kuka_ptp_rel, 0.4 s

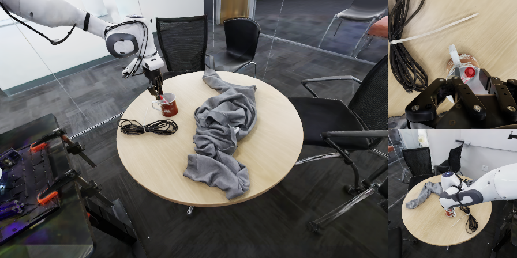R joints 59 76 -49 -90 70 131 31, 624 183 108, 0 -1 -100, 76 65 -1, 40. Camera 341 -503 595, 39 57 -73, 77 -63 -9

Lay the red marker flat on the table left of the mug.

PTP_REL {A1 -0.09, A2 -0.16, A3 0.12, A4 -0.21, A5 0.21, A6 0.16, A7 -0.29}
GRIP(0.0)
